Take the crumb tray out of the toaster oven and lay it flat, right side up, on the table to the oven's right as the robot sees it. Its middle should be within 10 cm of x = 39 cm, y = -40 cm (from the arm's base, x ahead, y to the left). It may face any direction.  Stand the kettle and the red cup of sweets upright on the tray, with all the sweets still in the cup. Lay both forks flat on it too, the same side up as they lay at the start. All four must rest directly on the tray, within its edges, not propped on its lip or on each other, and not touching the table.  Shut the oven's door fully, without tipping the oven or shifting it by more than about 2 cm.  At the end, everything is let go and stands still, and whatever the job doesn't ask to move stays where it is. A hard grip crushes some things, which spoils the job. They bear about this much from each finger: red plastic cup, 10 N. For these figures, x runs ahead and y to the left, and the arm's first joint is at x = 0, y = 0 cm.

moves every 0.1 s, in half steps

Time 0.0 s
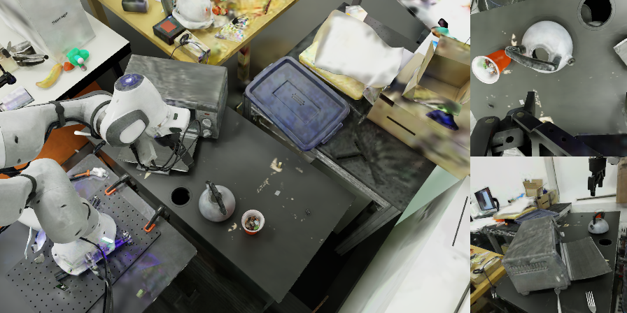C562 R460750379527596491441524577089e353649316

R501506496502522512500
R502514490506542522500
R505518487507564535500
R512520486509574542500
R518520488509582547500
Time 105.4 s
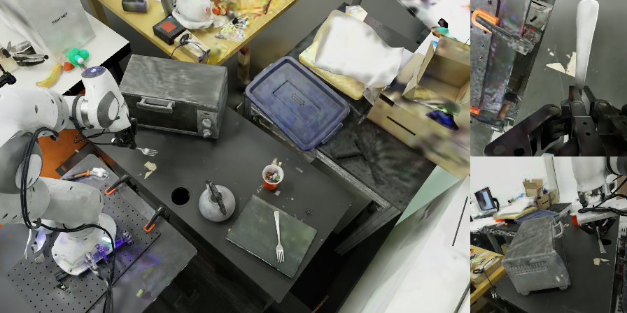C562 R409782405509598484535512593008e382644324

R650426388505508498493
R650428390507508499493
R651430392505508498493
R650432394505508498493
R649426409503518499493
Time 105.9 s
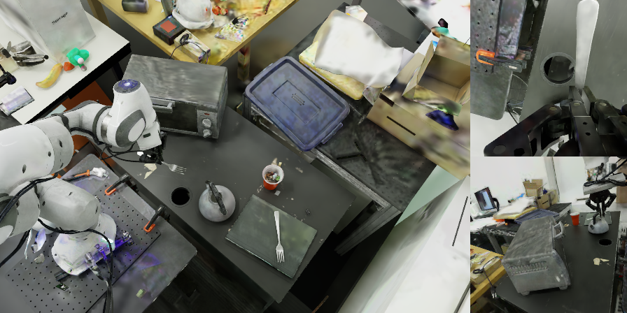C562 R434771387507599486541510591008e376648306

R648420421502528501493
R648422443499548504493
R648428458495564507493
R660462454492568510493
R677496444488566508493
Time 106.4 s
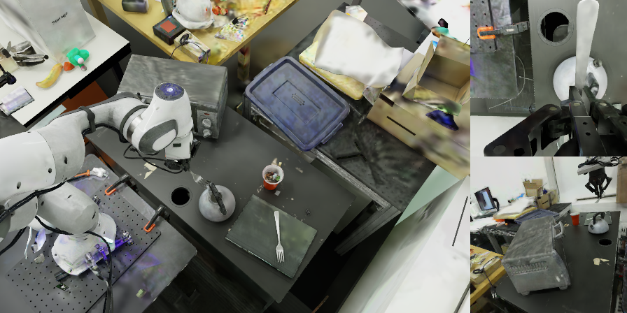C562 R462757374498599489568509572008e378647309

R692524430484562507493
R699538422483560506493
R703544422483556504493
R708548422483552504493
R703564422483544500493
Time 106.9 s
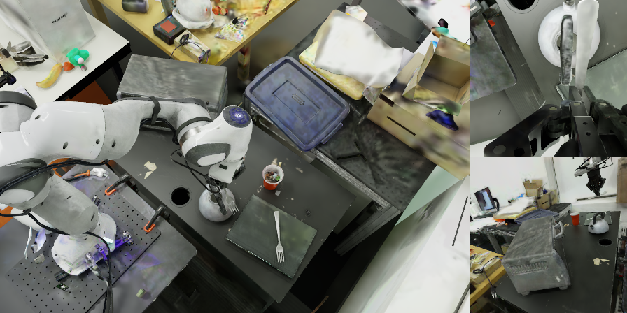C562 R489761361487599490588516544008e395644332

R699580422482538497493
R686606423483532495493
R675624423483526493493
R666642424484522491493
R658650427487520490493
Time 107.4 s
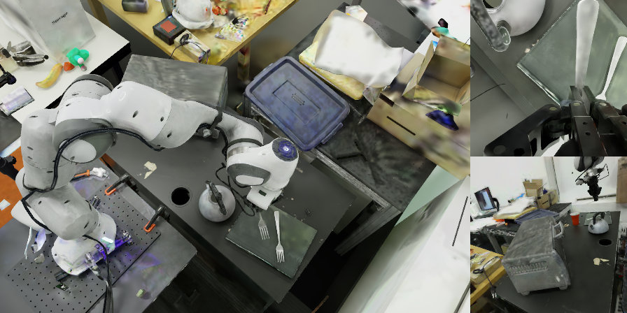C562 R521781347487599489597515519008e422660358

R653654430487518488493
R650656431489518489493
R631644442491514490493
R613634455493510491493
R580604472494506493493
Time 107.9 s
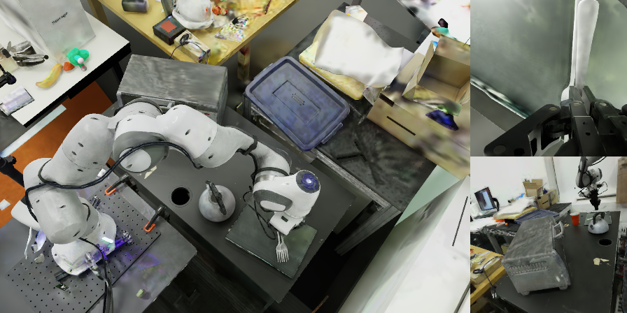C562 R541807336490599487599511508008e443683362

R555578487496502494493
R538548498496502494493
R528528500
R523514501
R520506497
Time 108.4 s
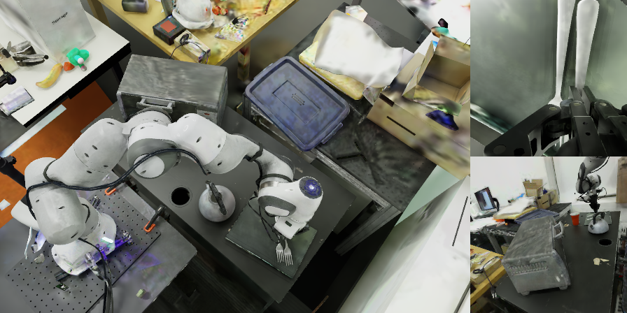C562 R544815335491599486599510508008e448691362

R519504497
R515506495
R515518495
R513530494
R513534494
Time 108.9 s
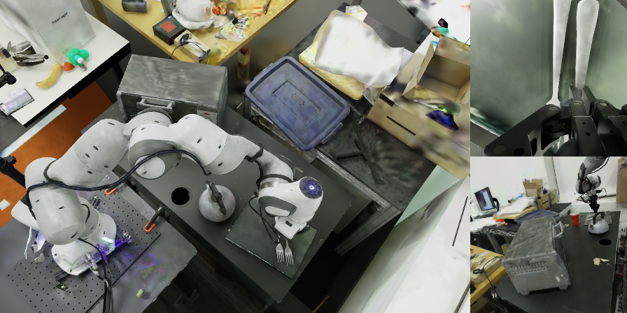C562 R545816335492599486599509508008e448691361

R511532494
R512522496
R512512496
R512506498
R512504498
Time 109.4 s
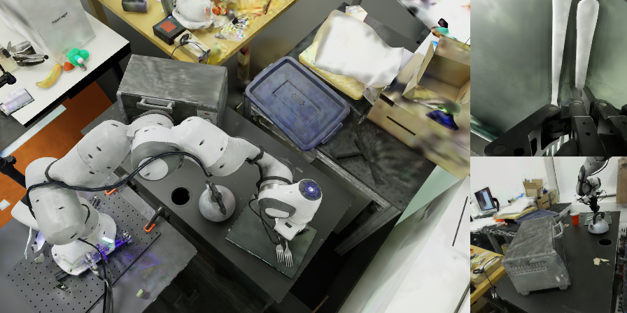C562 R545819335492599486599509508008e449693361

R510504497
R508504497
R505504498
R503504499
hold
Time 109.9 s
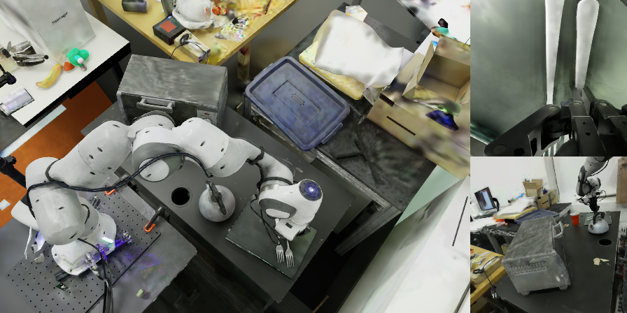C562 R546820335493599486599508507008e449694361

hold
hold
hold
hold
R499498497499498502516
R499498497499498502516
